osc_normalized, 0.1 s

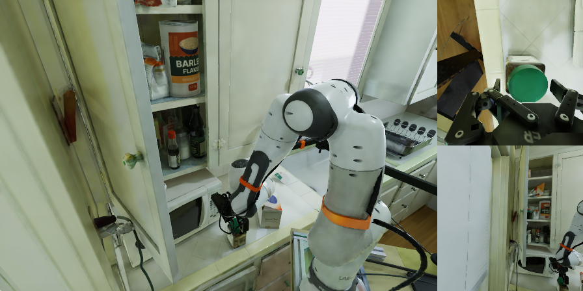R 322 -220 111, 0 0 -100, 62 -79 0, 85. Camera 234 466 940, 21 -83 -51, -97 -24 0

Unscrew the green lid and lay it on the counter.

[-0.006, 0.003, 0.013, 0.000, 0.000, 0.000, -0.99]
